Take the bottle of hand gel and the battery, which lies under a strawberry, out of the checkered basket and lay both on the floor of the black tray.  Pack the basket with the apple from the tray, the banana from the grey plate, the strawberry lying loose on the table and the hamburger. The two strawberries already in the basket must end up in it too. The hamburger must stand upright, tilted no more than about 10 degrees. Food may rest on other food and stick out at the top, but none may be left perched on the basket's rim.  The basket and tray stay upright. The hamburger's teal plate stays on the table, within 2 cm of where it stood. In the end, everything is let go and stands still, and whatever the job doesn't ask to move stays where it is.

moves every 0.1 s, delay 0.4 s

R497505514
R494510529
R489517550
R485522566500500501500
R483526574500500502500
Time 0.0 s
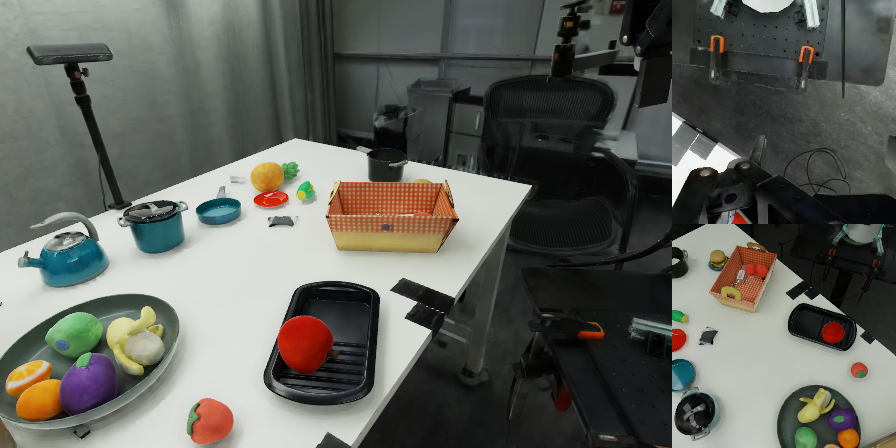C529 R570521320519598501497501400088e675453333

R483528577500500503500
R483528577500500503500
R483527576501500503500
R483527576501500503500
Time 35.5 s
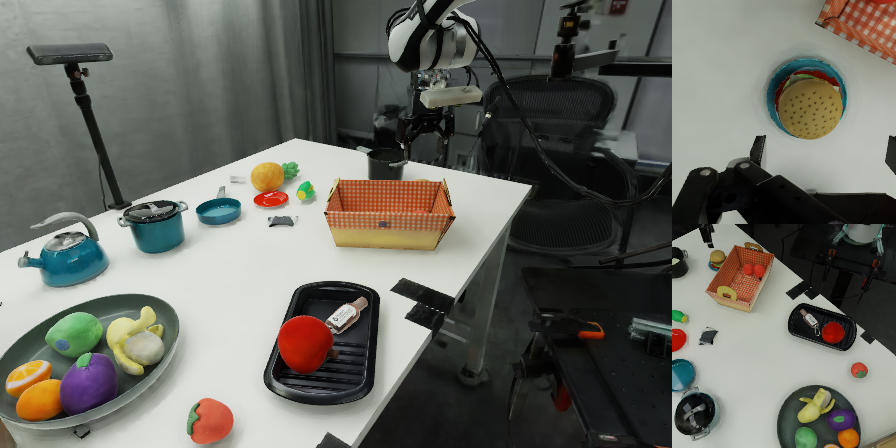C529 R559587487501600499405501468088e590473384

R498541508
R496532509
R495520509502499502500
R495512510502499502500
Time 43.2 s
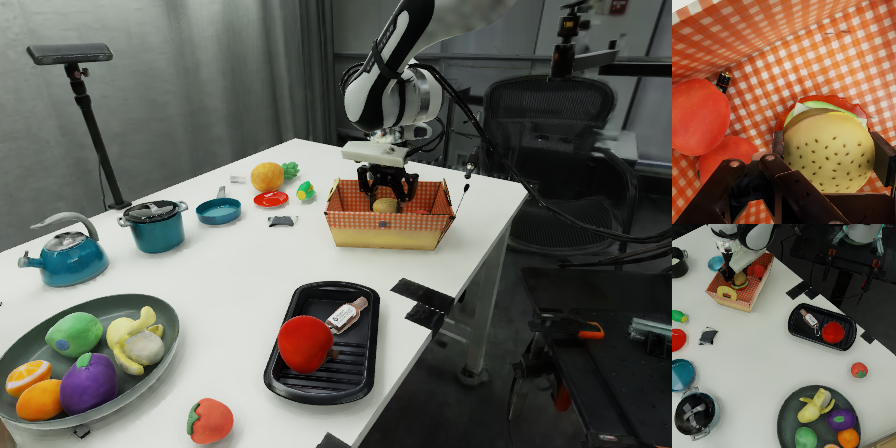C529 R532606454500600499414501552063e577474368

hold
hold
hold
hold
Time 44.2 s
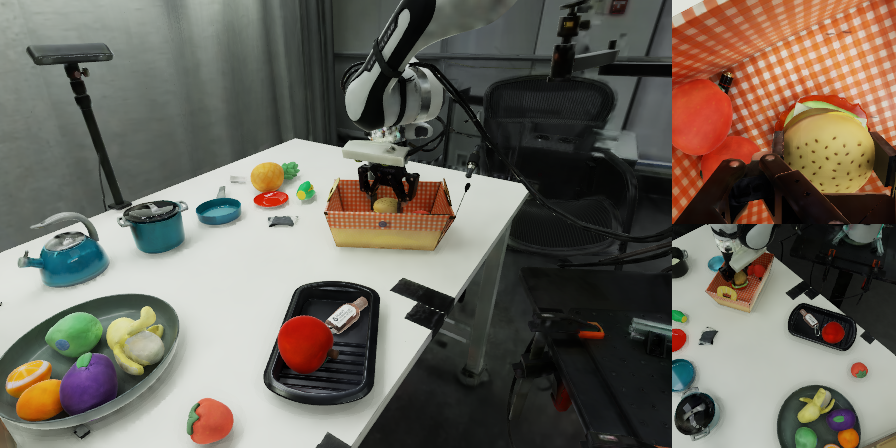C529 R532605454500600499415501552066e577473368

hold
hold
hold
hold
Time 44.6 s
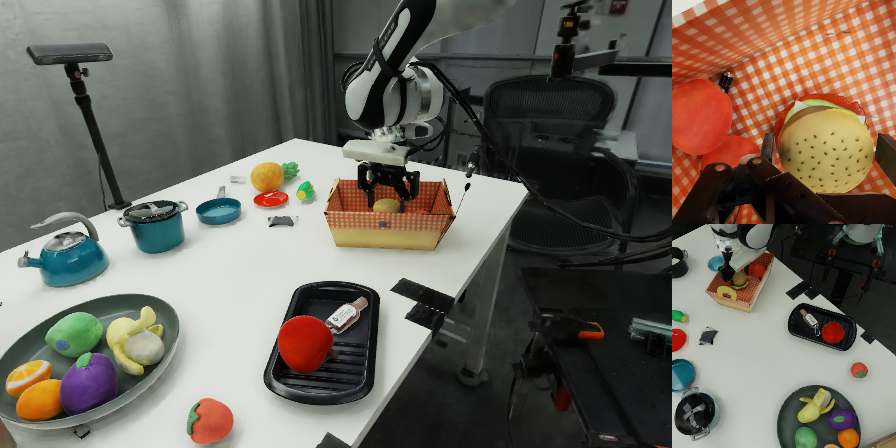C529 R532605454500600499415501552076e577473368

hold
R501493499
R503485500
R510476497499503499500
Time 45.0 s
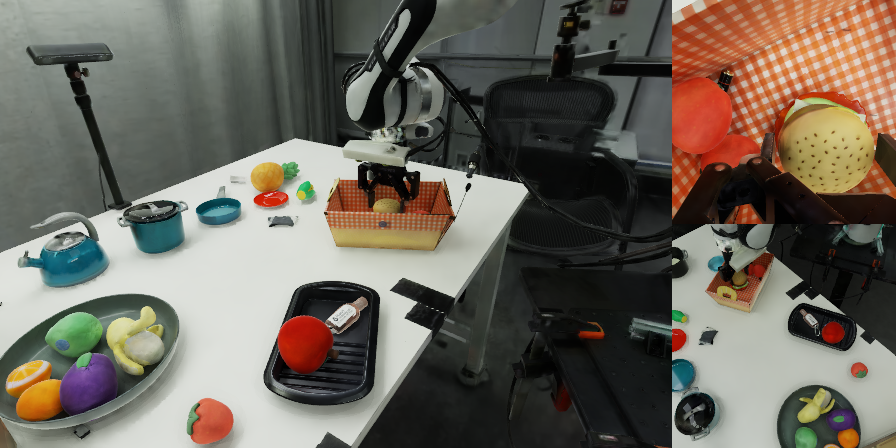C529 R532605454500600499415500552076e578473368

R517468493498506498500
R526467486493516496500
R531469479489524495500
R535474475487530493485
R537479474486532493485
R535486474487531492489
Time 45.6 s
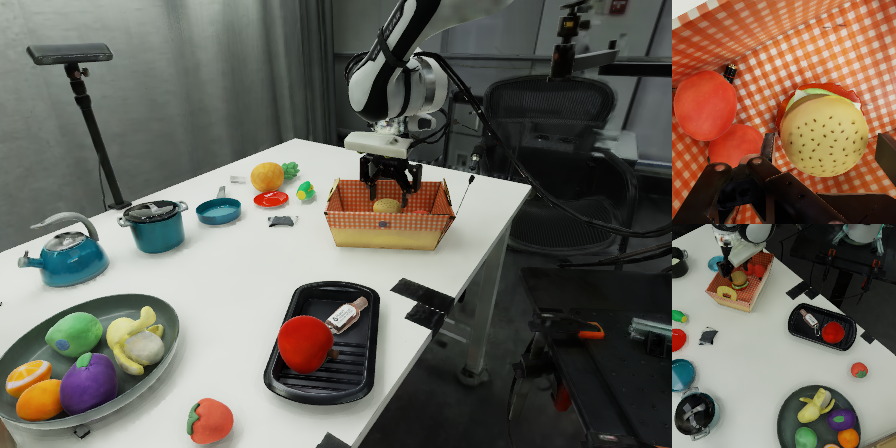C529 R534600454500600499416500555076e580470367

R532490475488529493500
R521494481492520495500
R511495487495512497500
R503496491497507498500
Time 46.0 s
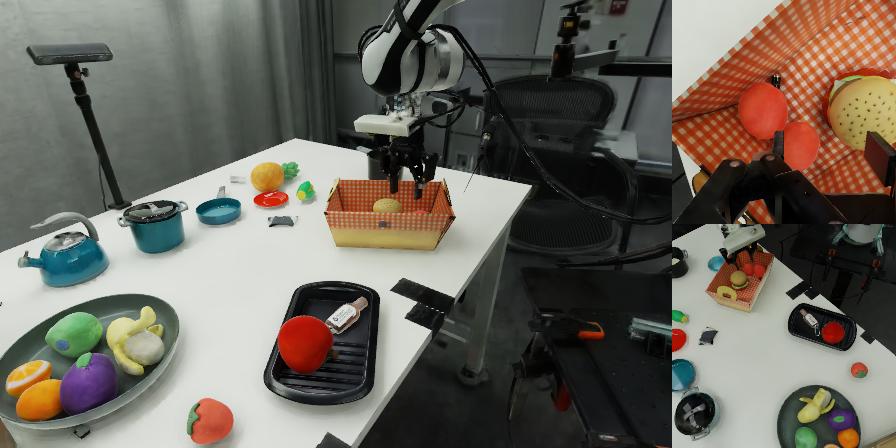C529 R543593448502599487434511575062e584465365

R500496494498505498500
R499495495498504499500
R499495496498503499500
R500496498
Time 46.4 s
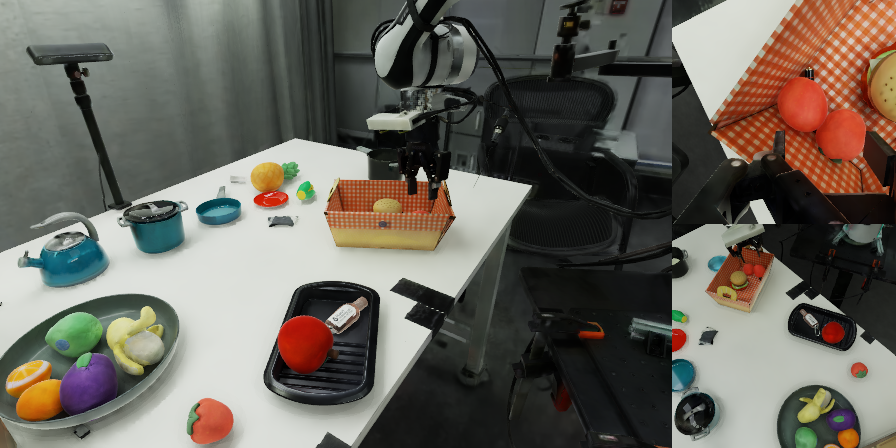C529 R550592444503598480449519584061e587463365

R499497500
R499498501
R498499501
R498500502
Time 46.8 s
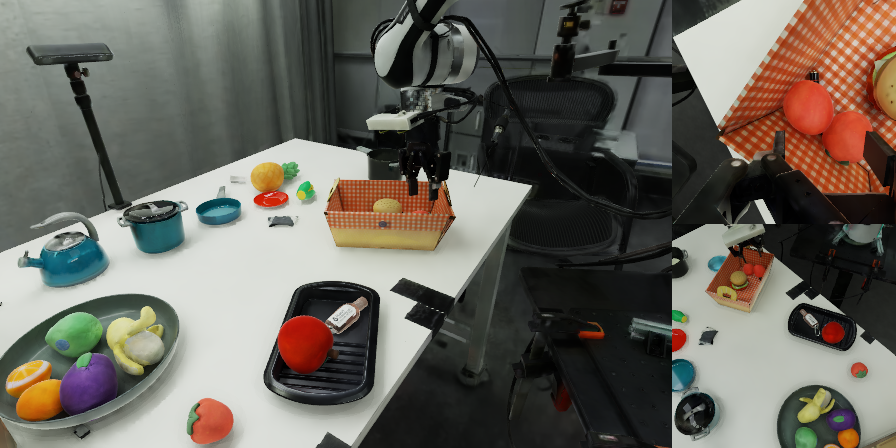C529 R550591443504598479452520585061e587462364

R498500502
R498501502
R499501501
R499502501
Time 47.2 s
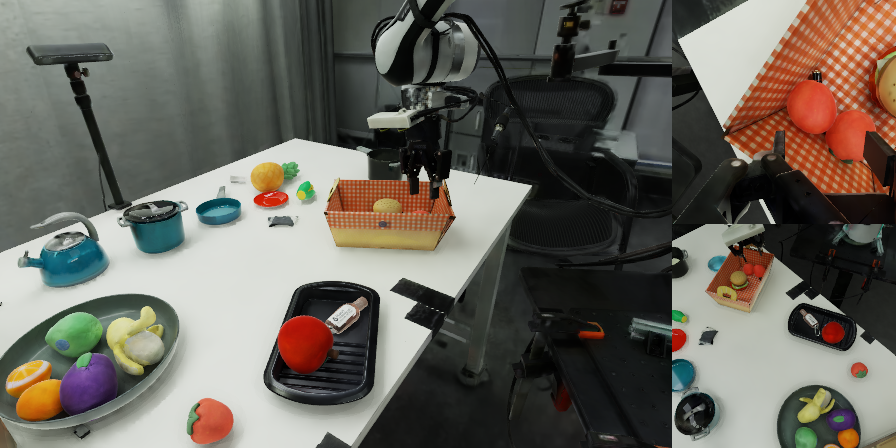C529 R550591442504598478453521586061e587462364

R500502501
R500502501
R500502501
R495503497499489496500
R489503492497477493500
R487507490497467490500
R486511490497461488500
R491517492497459487500
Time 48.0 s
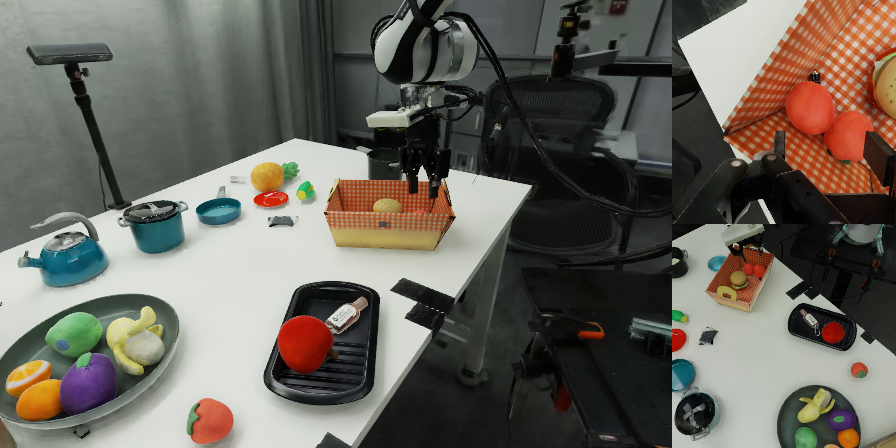C529 R550590442504597478452521585061e587462364

R496521495497458487500
R501523499497458487500
R505524501497458487500
R509525504497461488500
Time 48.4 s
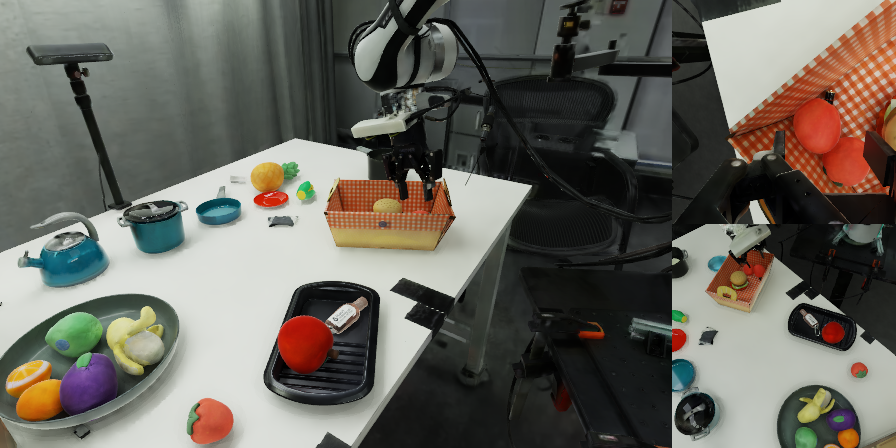C529 R545592437520595478429530564061e582466363

R511526506497464489500
R514527509498474493500
R516529512499484496500
R516526514500490498500
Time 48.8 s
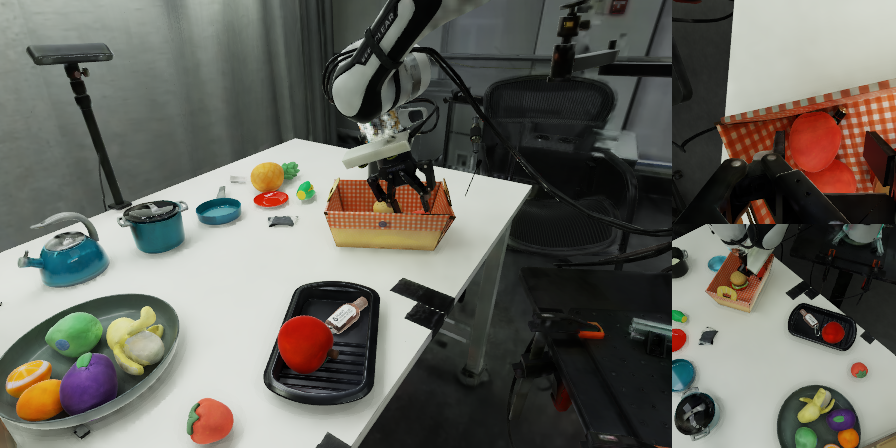C529 R545598435537592485415540535061e576471362

R515523513501493500500
R511515511501494501500
R507508508501495501500
R504504506500495501500
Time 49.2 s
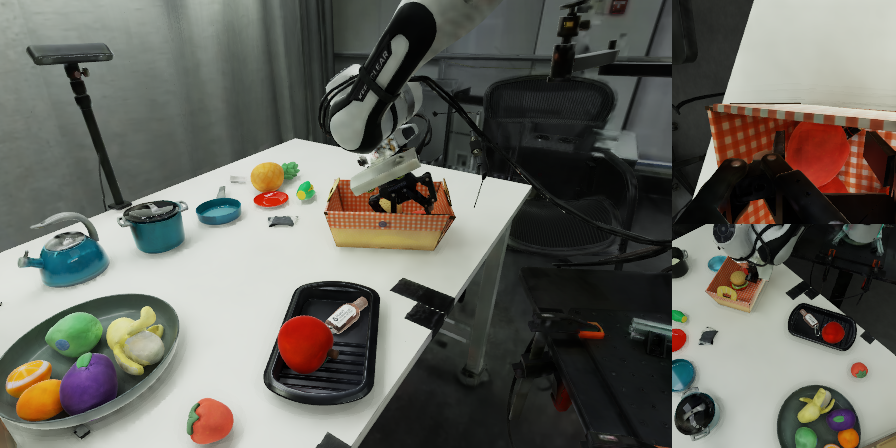C529 R549605435546588491413547516061e572475362

R502502505500495501500
R502501505500495501460
R501500505500496501460
R501500504500497501460
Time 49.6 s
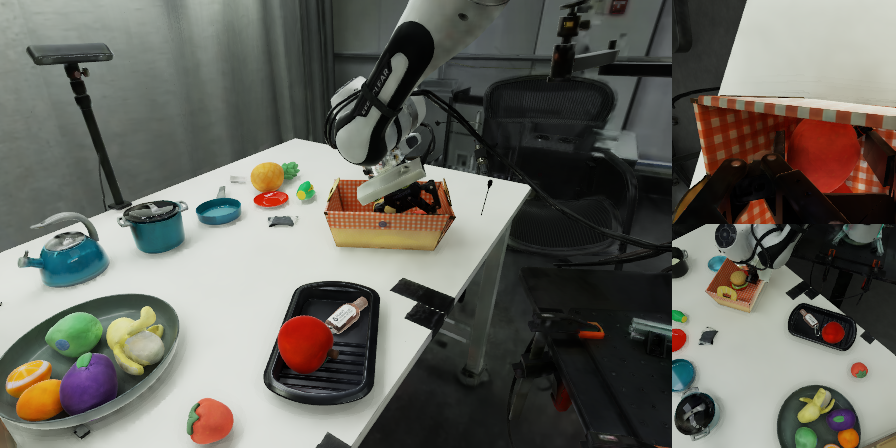C529 R551610437548588492414548515061e571478363

R501500501500498501460
R500500500500498501460
R500500500500498501460
R501499500500499501460
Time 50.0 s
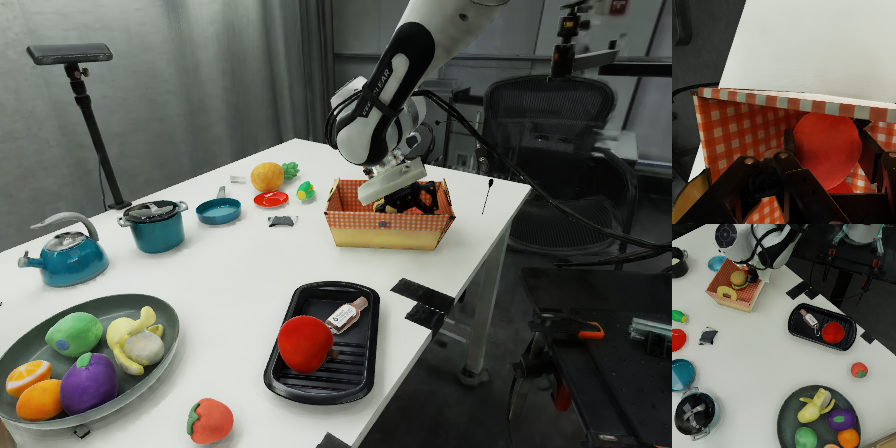C529 R551610438548588493413548513046e571478363

hold
R501499499
R501499498
R501499498
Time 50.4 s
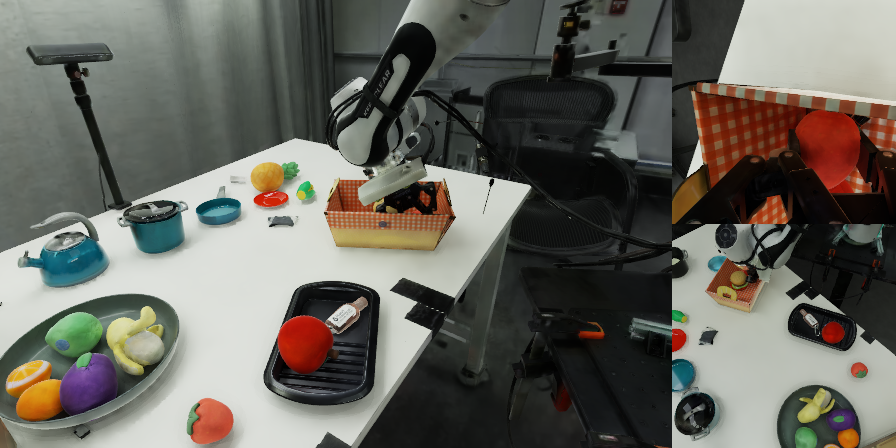C529 R551610438548588494413548512043e571478363

R501499498
hold
hold
hold
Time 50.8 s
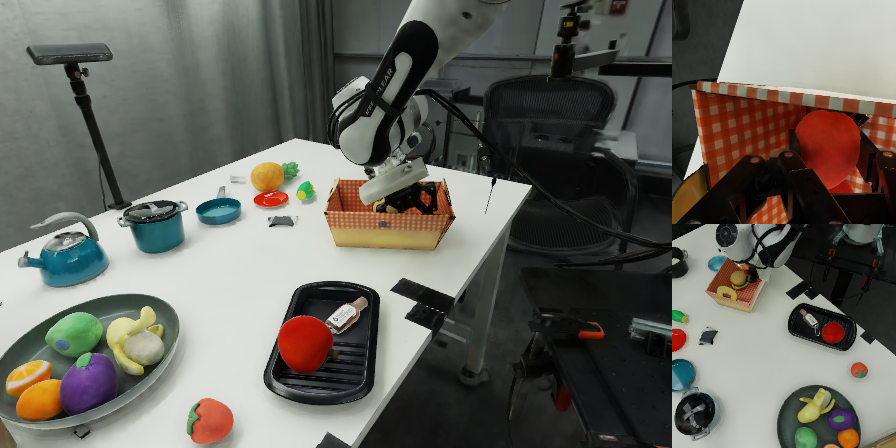C529 R551610438547588494413547511043e572477364

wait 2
R499490500
R498481499
R494466500
R492453500
R486443505503509504490
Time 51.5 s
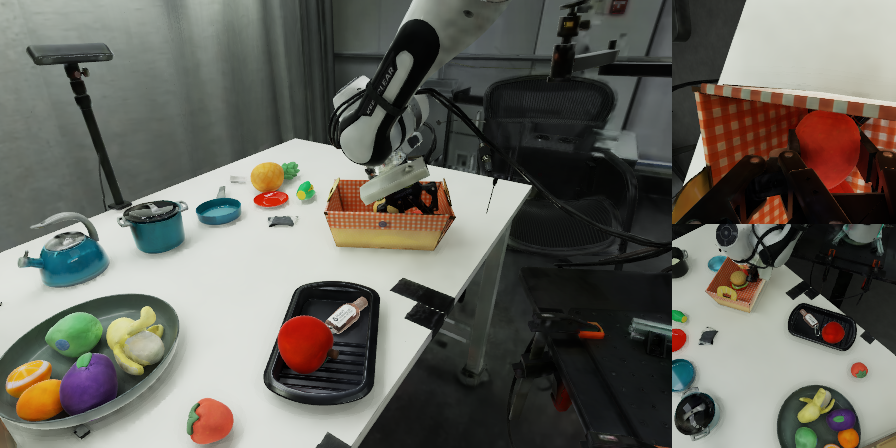C529 R552610438547588494413547511043e572476363

R479439510506517509490
R472443517509526514490
R467449520509531517490
R460460524509534519490
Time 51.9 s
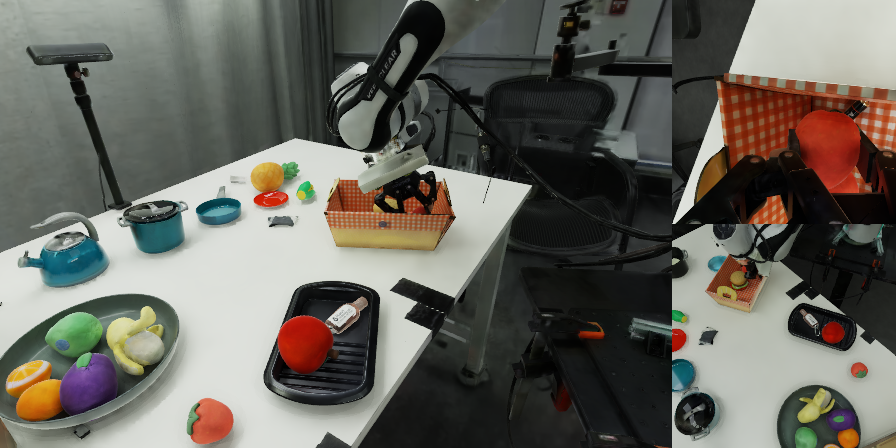C529 R550602439545589494412546511043e575473363

R455469528510535519490
R449482534511535520490
R446493537511535520490
R448513533511535520490
